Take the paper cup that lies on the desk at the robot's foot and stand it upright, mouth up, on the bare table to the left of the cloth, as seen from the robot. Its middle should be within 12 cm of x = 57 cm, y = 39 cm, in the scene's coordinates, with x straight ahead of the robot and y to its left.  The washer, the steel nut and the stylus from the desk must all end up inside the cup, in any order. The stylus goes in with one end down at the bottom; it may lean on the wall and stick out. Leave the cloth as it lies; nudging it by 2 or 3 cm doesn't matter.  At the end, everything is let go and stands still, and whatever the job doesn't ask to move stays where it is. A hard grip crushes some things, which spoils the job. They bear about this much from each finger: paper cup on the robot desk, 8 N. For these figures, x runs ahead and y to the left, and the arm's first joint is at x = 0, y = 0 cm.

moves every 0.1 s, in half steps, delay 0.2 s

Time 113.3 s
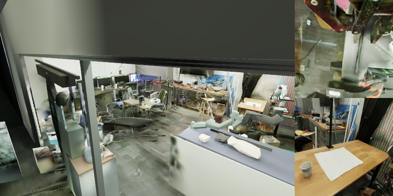C517 R999884999471587460419500559022e999720999

R496512501
R496510501
R496510501
R496510501
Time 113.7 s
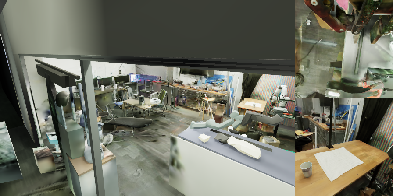C517 R999884999471587460419500559022e999721999

R495508503
R497506504
R501504504
R503502505
R504500503
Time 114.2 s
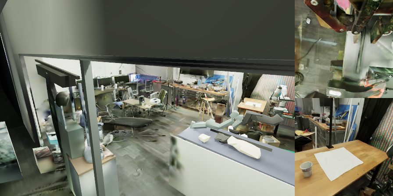C517 R999885999471587459418500558022e999721999

hold
hold
hold
hold
